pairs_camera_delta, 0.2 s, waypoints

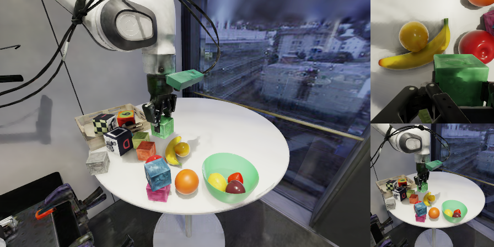R -74 9 499, -3 89 46, -49 39 -78, 48. Camera 399, -1 -88 -48

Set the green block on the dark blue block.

position x=-2 y=+20 z=-52 rotation rx=+1.0 ry=+1.0 rz=-1.6 grip=-40
